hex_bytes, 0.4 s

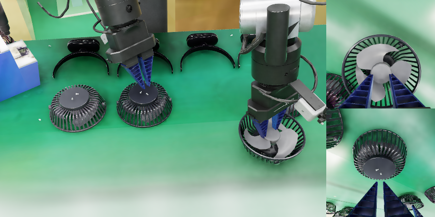R -52 539 563, 20 94 -27, 77 2 64, 13. L 234 579 441, 16 96 -23, -82 0 -57, 33. Camera 624, -1 75 67, 100 1 0

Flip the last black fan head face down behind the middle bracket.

7538A771264D67EA4B27F7DF7E761D6A178E7BFDE4
